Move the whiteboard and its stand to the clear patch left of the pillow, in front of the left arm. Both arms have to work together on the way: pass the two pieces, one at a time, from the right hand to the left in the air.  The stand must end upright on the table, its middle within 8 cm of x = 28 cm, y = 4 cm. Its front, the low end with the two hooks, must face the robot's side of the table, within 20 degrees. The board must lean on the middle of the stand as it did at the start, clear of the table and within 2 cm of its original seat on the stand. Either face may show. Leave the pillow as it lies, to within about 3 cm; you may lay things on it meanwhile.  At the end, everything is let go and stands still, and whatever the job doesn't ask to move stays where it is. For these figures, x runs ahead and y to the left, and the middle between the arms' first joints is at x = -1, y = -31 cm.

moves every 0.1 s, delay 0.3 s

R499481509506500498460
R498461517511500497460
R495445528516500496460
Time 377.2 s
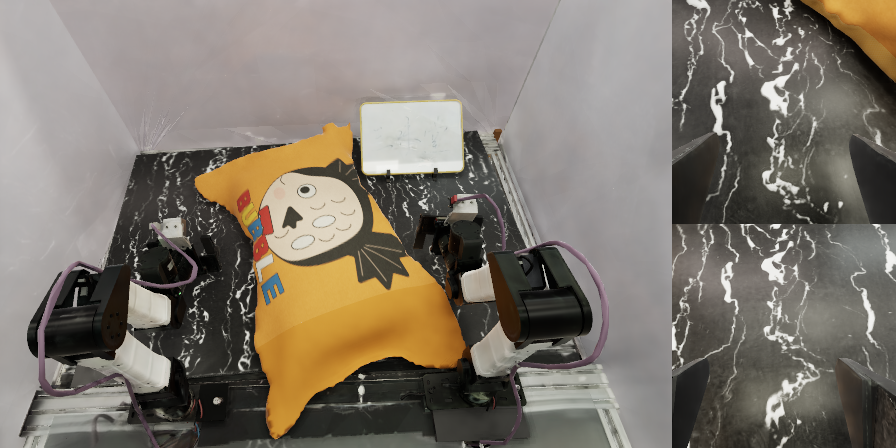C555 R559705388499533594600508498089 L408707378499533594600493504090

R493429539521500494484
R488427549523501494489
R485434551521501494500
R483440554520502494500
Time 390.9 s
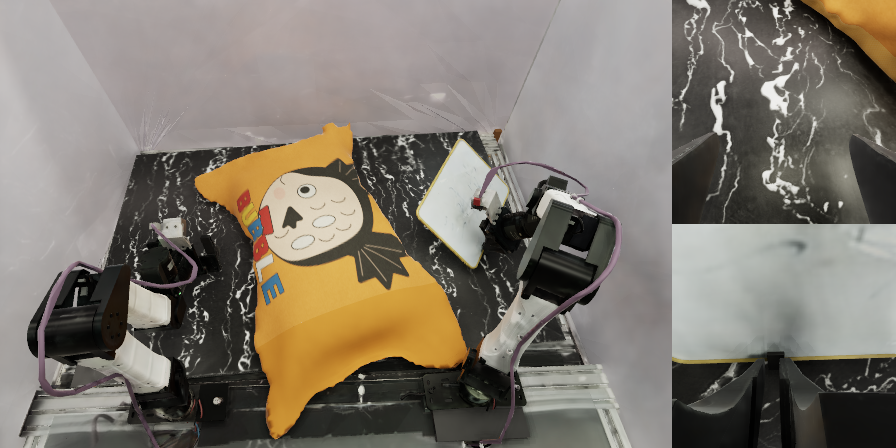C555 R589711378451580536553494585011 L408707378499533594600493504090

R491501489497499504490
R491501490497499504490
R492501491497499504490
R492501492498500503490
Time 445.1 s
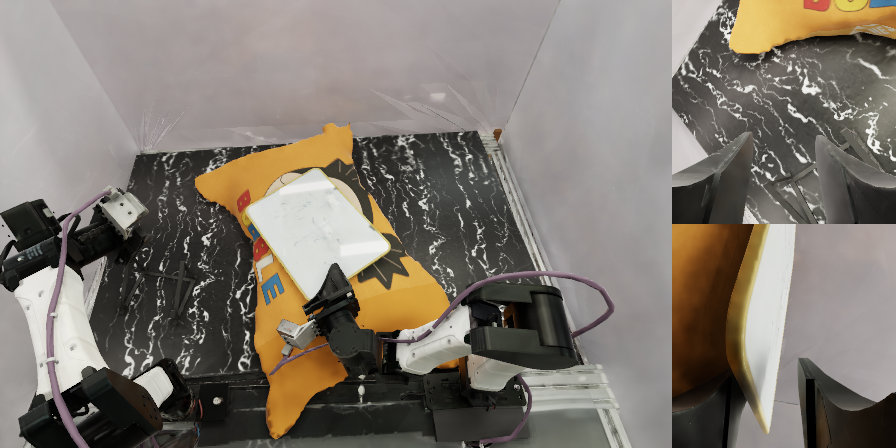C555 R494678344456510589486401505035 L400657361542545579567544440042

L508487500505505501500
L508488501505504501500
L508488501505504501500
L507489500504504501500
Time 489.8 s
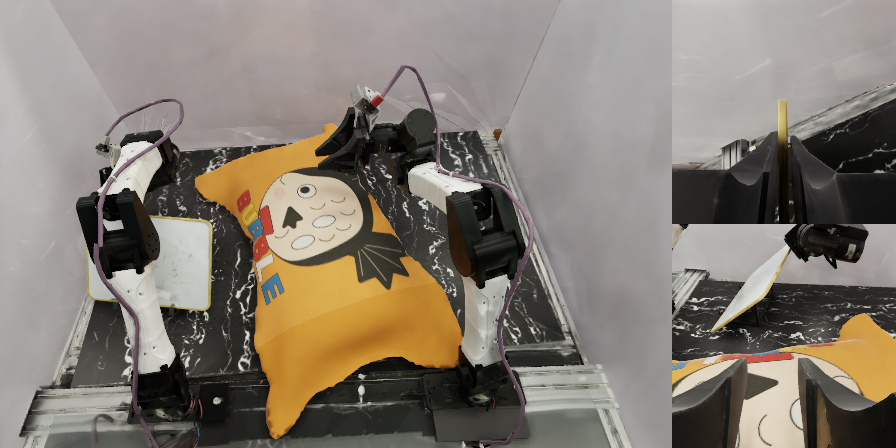C555 R488644392401491487487500599035 L358676382405526481507573568006

L502513504495502503495
L502512503495502503495
L502511503495501503495
L501510502496501502495
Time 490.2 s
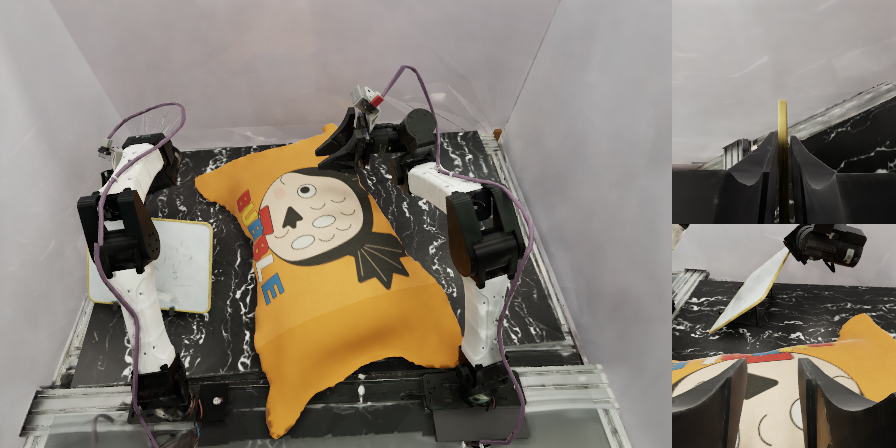C555 R488644392401491487487500599035 L358677381405526480506575566006

L500507501
hold
L499498501503499501495
L499498501503499501495
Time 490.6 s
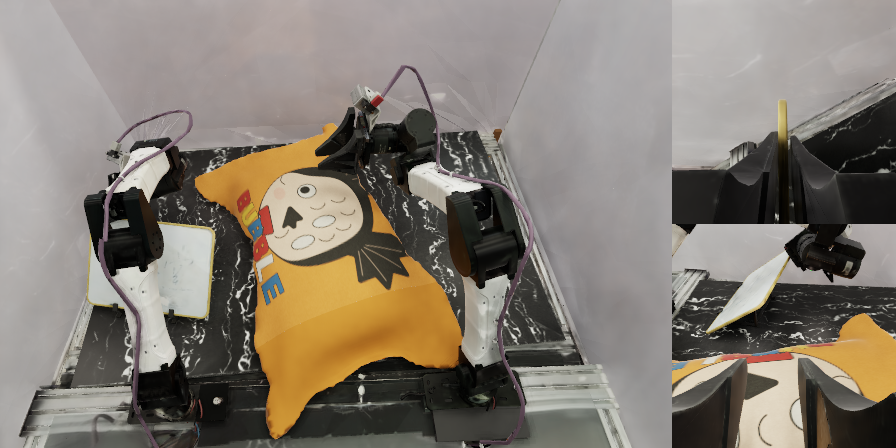C555 R488644392401491487487500599035 L358681382405523480506579561006

L499498501
L499498501
L499499502
L499499502
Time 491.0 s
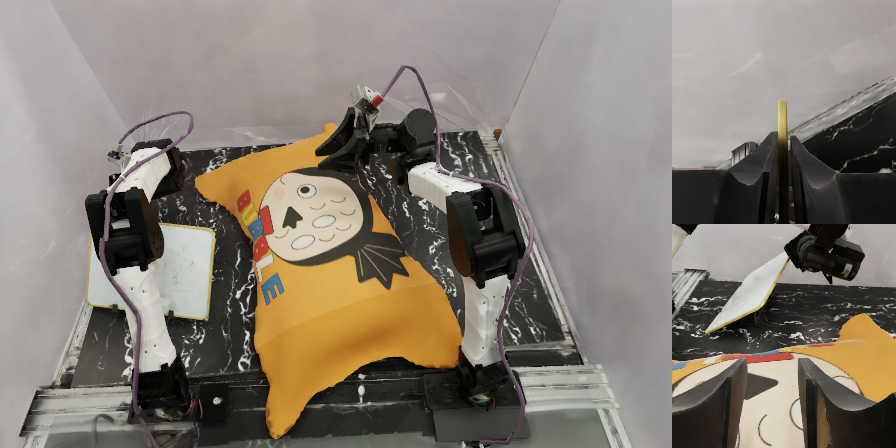C555 R488644392401491487487500599035 L358681381404522480506579560006

L500499503
L500500502
L500500502
hold
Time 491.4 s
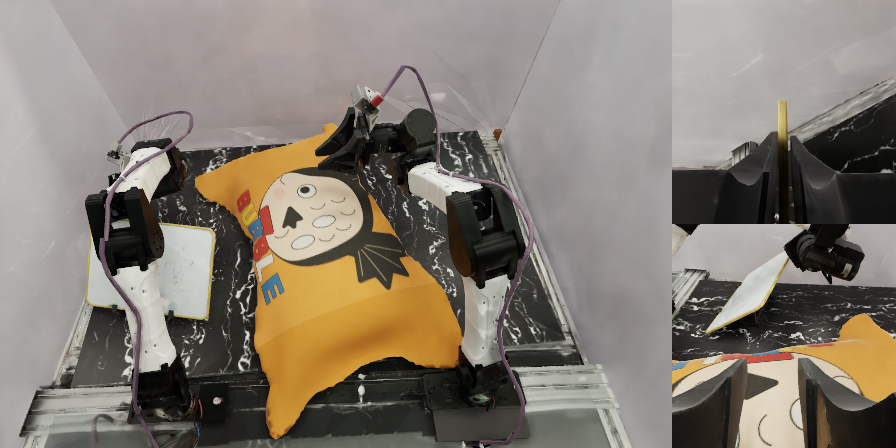C555 R488644392401491487487500599035 L358680381404522480505579561006

hold
L500501501501500499539
L500501501501500499539
L500501501501500499534
hold
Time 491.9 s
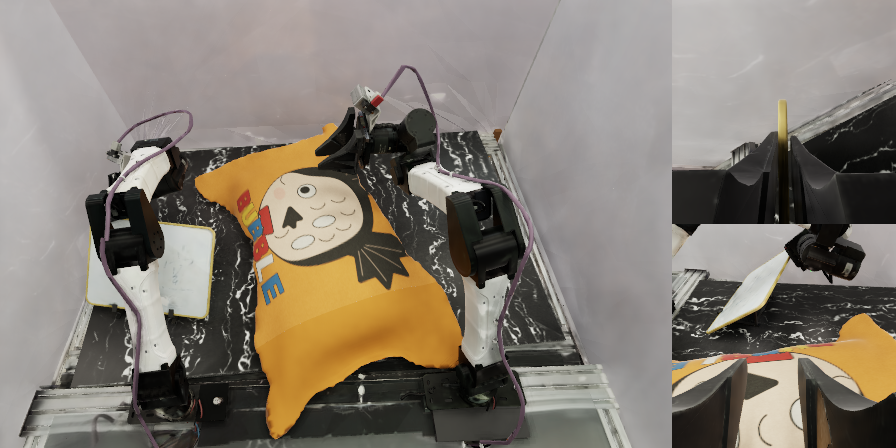C555 R488644392401491487487500599035 L358680382404522480505579561008

hold
hold
L501500498
L501500498
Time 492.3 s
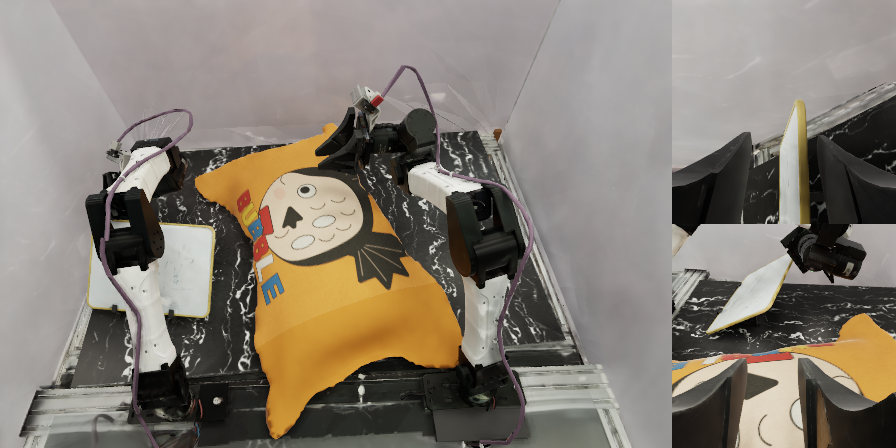C555 R488644392401491487487500599035 L358680382404522481505577563044

L501500498
L502499504499504502500
L503497511500508506500
L505489520501512510500
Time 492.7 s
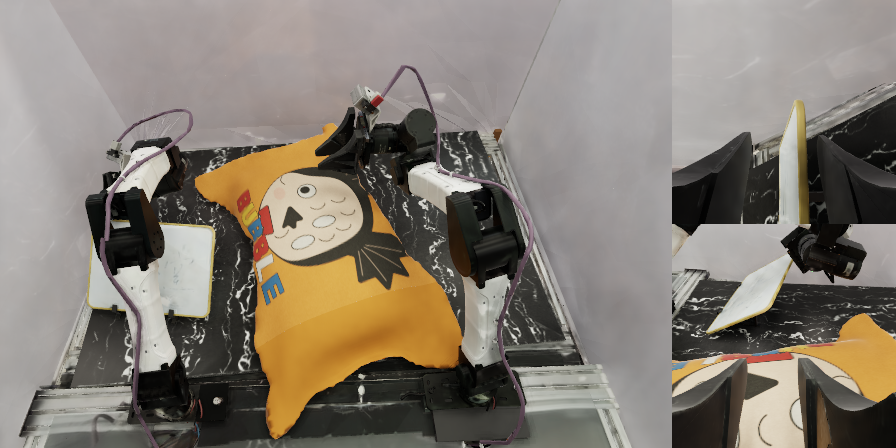C555 R488644392401491487487500599035 L358680382404522481505577563044

L507475530504515513500
L506450532508512512500
L503432530509509510500
L503421516508511508500
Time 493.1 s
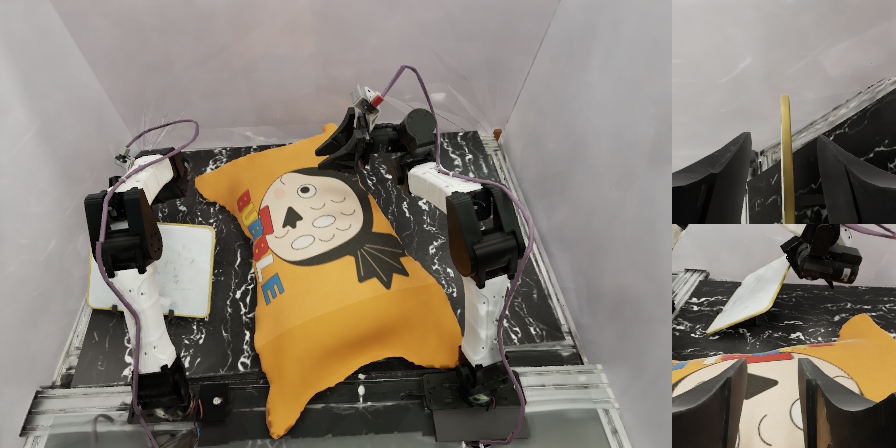C555 R488644392401491487487500599035 L358684382403520484507581558044

L504420502506513505500
L508429488503519504500
L510433488504524502500
L508454497504521501500
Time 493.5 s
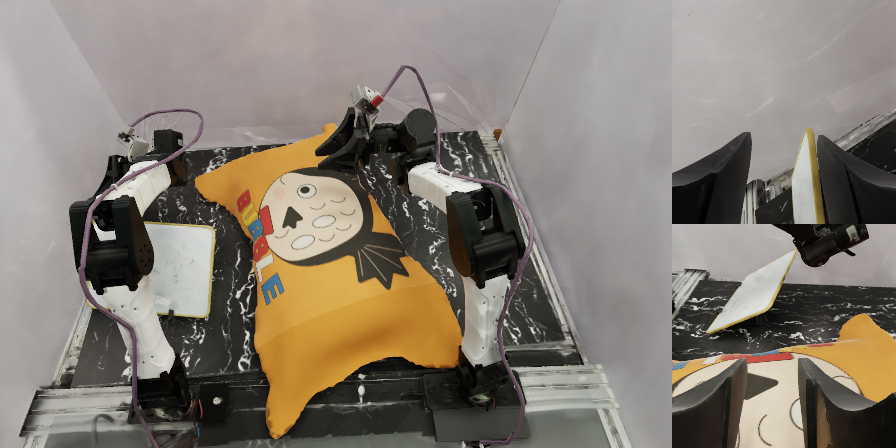C555 R488644392401491487487500599035 L360671389401512497508580560044

L505473507504516500500
L503491515502510500500
L503506515499508499500
L503508512499506499500
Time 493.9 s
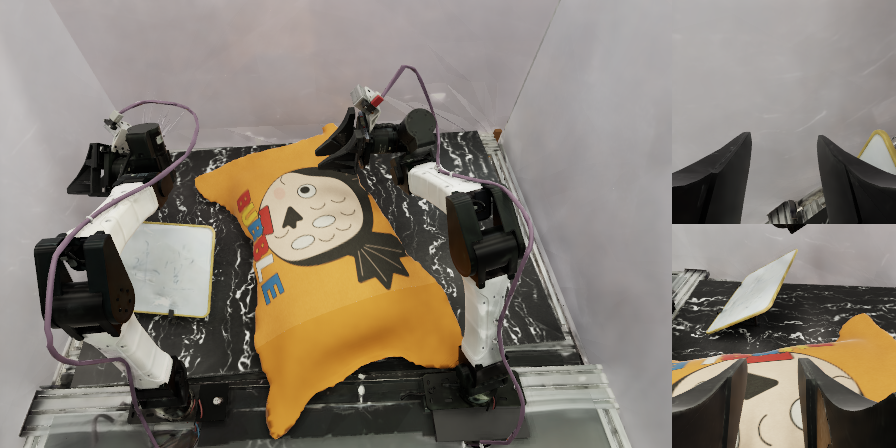C555 R488644392401491487487500599035 L362650381401509513515579559044

L503508512500506499500
L502508510501505499500
L502507507501503499500
L501505505
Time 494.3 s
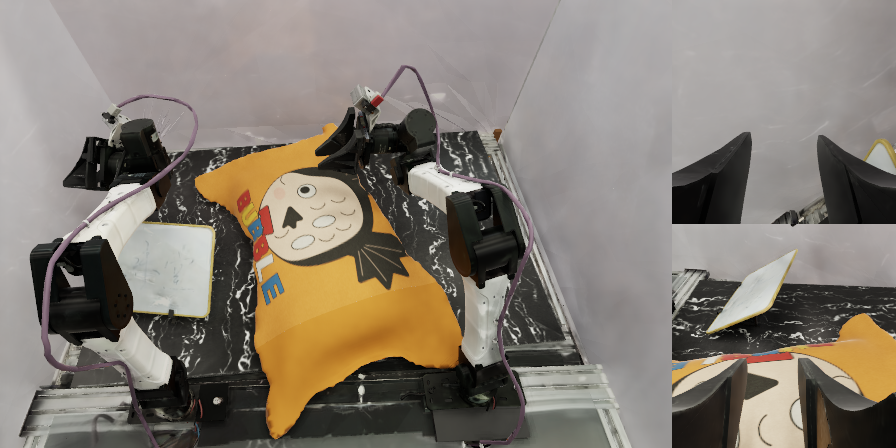C555 R488644392401491487487500599035 L362647383402508517517579559044

L501502502
hold
hold
L499498499
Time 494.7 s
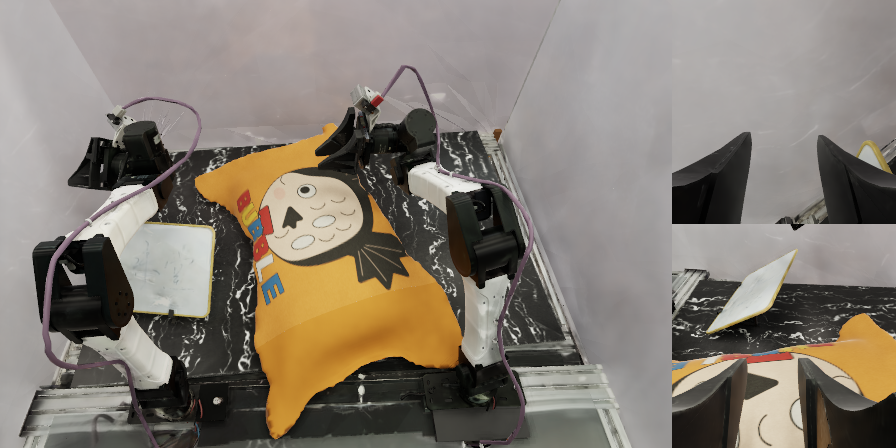C555 R488644392401491487487500599035 L362649385403509521520579558044

L499498499
L499498499
L500498499
L499498499
L499498499
L499498499
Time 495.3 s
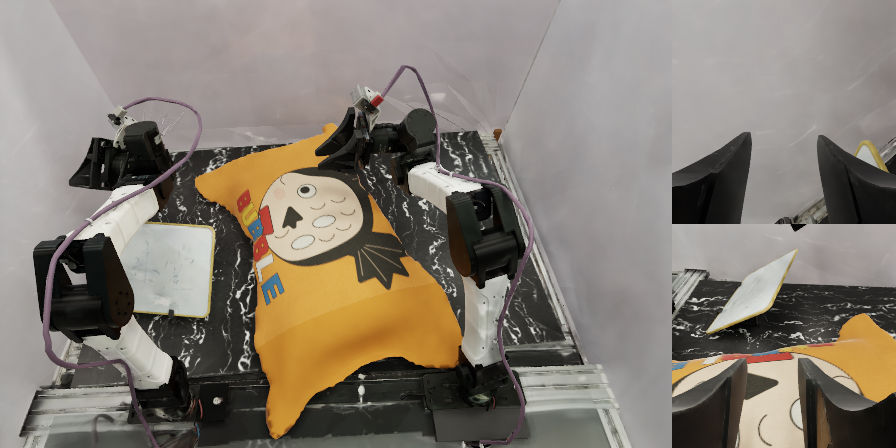C555 R488644392401491487487500599035 L362650385403509521520579558044

L499498499
L499498499
L500498499
L500498499
L500498499
L500498499
L500498499
L500498499
L500498499
hold
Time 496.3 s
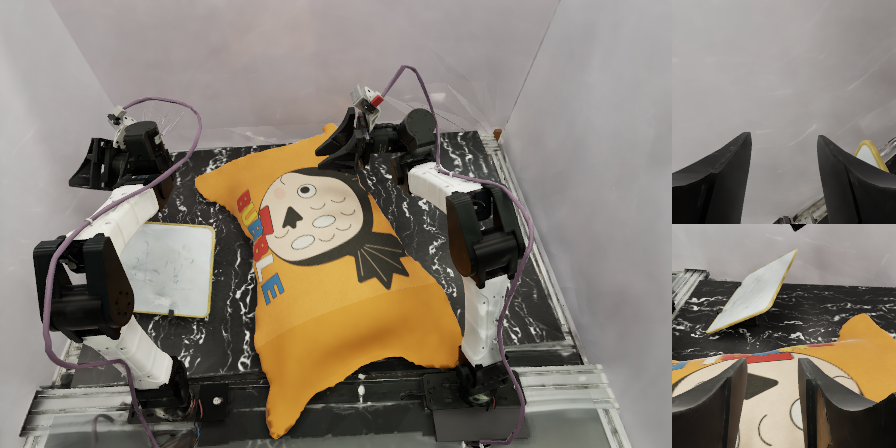C555 R488644392401491487487500599035 L362650385403509521520579558044

done
